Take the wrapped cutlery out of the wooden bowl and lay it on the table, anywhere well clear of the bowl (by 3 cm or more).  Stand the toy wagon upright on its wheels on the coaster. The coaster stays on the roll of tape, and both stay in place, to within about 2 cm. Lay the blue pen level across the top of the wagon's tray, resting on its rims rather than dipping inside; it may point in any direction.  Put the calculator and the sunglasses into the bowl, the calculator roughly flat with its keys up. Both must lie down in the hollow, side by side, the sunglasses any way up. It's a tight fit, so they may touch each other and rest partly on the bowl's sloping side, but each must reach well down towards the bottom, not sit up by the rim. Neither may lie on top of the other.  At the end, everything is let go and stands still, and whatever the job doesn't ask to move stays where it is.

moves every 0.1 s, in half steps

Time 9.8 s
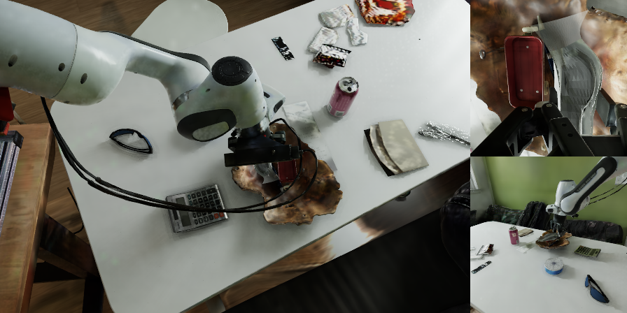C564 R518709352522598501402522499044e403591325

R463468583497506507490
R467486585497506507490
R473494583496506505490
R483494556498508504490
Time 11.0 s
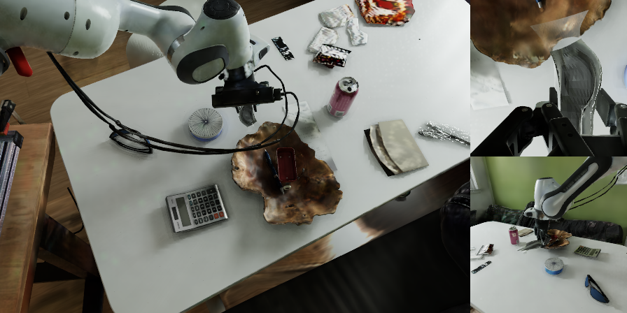C564 R508708388517599501401517500044e400594339

R501502568496506501490
R502502572496508501490
R502502579497508502490
R501506588498508501490
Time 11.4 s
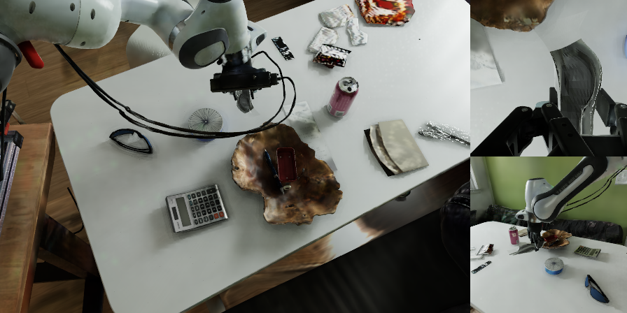C564 R507709399516599501401516500044e400599344

R500512593498508501490
R503512577497508500490
R504526571496508501490
R504540565496508501490
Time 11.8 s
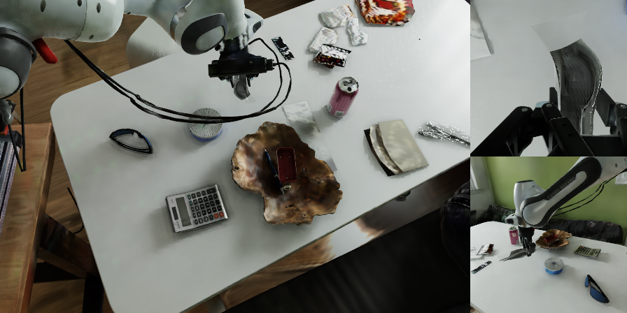C564 R505712411515599501401515501044e400606350

R509532545497506500490
R510542535497506500490
R510544525496506498490
R511538519496506498490
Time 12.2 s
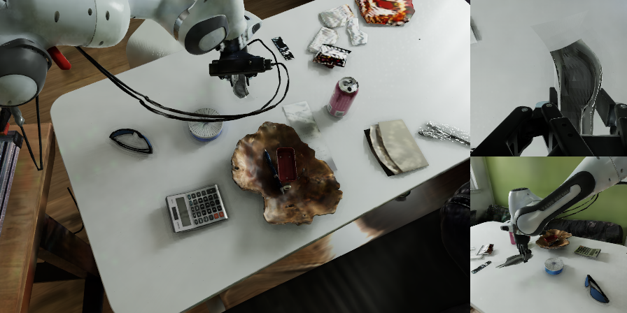C564 R504718417514599501401514501044e401614353

R509536516496506498490
R509532513496506498490
R509526509496506498490
R507518507498506497490
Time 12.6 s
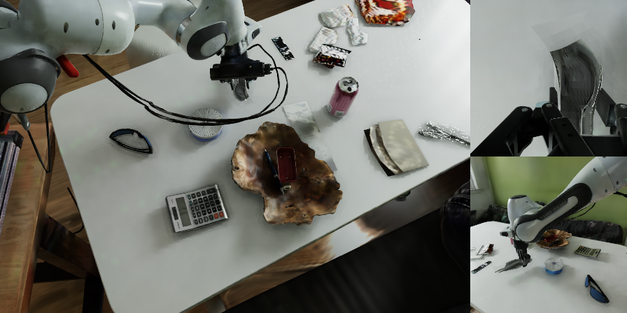C564 R505724418514599501401514501044e401621354

R506514505498506497490
R506510505498506497490
R507510507498506497490
R509512506498506497490
